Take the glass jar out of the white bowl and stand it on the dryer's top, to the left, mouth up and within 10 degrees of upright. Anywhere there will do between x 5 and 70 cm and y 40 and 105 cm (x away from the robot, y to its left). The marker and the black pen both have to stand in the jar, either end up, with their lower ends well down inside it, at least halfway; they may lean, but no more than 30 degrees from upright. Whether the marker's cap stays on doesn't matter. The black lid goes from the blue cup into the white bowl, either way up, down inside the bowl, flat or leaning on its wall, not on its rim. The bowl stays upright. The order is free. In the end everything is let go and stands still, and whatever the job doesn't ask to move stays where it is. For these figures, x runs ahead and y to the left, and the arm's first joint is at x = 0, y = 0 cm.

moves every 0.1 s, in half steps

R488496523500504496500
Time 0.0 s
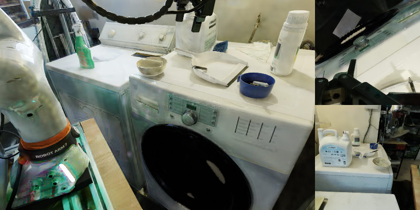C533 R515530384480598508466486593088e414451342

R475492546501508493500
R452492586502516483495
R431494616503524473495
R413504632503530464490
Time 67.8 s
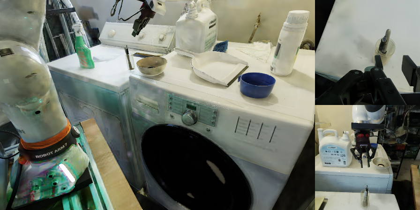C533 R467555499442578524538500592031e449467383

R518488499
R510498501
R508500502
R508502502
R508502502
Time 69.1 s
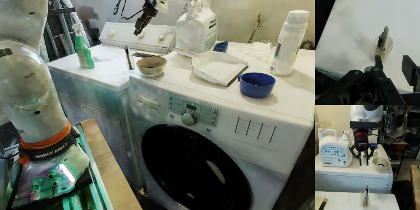C533 R469554499442578523537500593031e451468383

hold
hold
hold
hold
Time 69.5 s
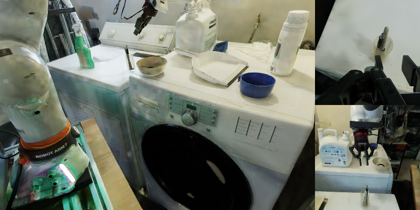C533 R469554500442578523537500593031e451468383

hold
hold
hold
hold
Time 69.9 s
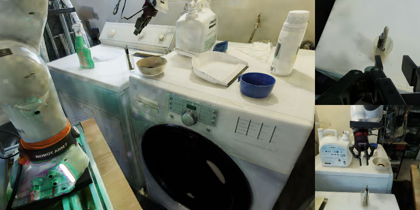C533 R469554500442578523537500593031e451468383

hold
hold
hold
hold
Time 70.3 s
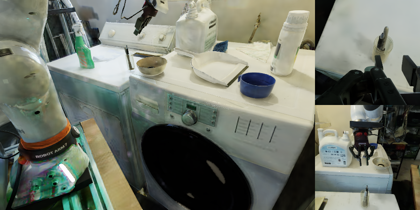C533 R469554500442578523537500593031e451468383

done
